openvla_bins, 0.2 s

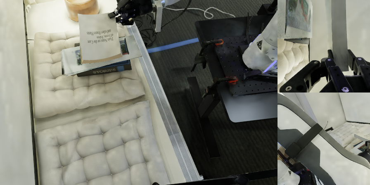R -103 -289 801, -87 44 -22, 0 -44 -90, 27. Camera 749, 0 -48 -88

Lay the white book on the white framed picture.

127 135 144 128 129 128 1
